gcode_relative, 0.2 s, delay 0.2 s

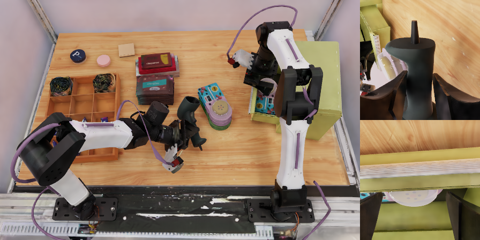R 446 -312 66, 0 1 -100, 96 -29 0, 87. L 237 -35 75, 2 -81 -58, -11 58 -81, 35. Camera -187 -27 936, 48 3 -88, 1 -100 -3

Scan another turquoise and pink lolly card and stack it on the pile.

T1 G91 G1 X0.1 Y0.6 Z-1.0 A0.0 B0.0 C0.0 S88.0
T2 G91 G1 X0.0 Y0.0 Z0.0 A0.0 B0.0 C0.0 S0.0
